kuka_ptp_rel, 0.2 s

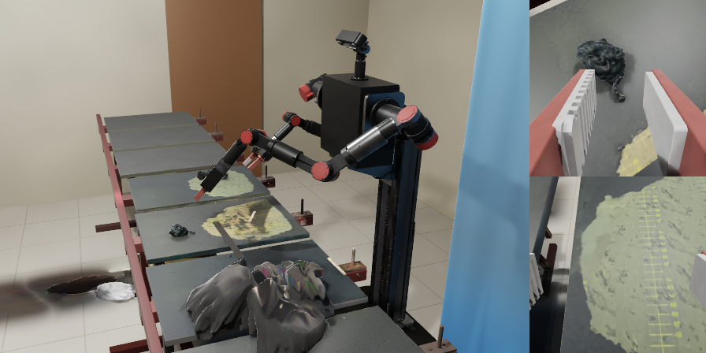R joints 66 -71 -70 -136 28 65 3, 310 -398 114, 77 1 -63, -1 -100 -3, 70. L joints -137 -113 137 -58 -7 69 -24, 624 -11 159, 53 -32 -78, -51 -86 0, 23. Camera 986 1676 856, -32 -88 -34, -94 34 0

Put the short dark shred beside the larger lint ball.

L: PTP_REL {A1 -0.15, A2 -0.08, A3 -0.07, A4 0.13, A5 -0.14, A6 -0.07, A7 0.09}
L: GRIP(22.8)
